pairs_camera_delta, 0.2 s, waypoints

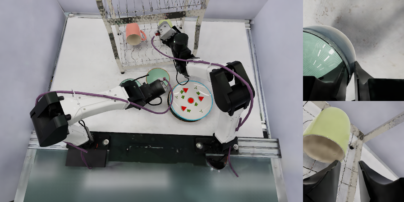R 117 -339 825, -18 -86 48, 72 -45 -53, 30. L -67 -11 776, 3 -14 99, 57 82 10, 13. Camera 827, 0 -30 -95

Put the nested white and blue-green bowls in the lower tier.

R: position x=+0 y=+0 z=+0 rotation rx=-0.2 ry=+0.1 rz=+0.2 grip=+1 | L: position x=+7 y=-17 z=-30 rotation rx=+3.0 ry=+3.8 rz=-1.0 grip=-13
